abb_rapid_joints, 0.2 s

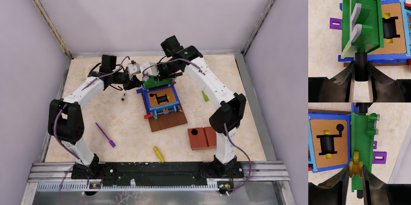R joints 33 112 120 -68 -20 -74, 385 -27 235, 20 56 -80, 88 25 40, 19. L joints -15 101 76 -21 49 44, 402 82 163, 26 -85 -47, -97 -24 -10, 19. Camera -159 -17 945, 49 3 -87, 0 -100 -3
T_ROB_R: MoveAbsJ [33.1,112.0,119.8,-67.5,-20.2,-74.2], vmax, fine, tool0;
T_ROB_R: g_MoveTo 19.3;
T_ROB_L: MoveAbsJ [-15.0,100.6,76.0,-20.8,48.7,44.2], vmax, fine, tool0;
T_ROB_L: g_MoveTo 18.6;

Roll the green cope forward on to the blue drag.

T_ROB_R: MoveAbsJ [32.7,112.0,119.0,-66.3,-20.4,-74.5], vmax, fine, tool0;
T_ROB_R: g_MoveTo 0.0;
T_ROB_L: g_MoveTo 18.1;
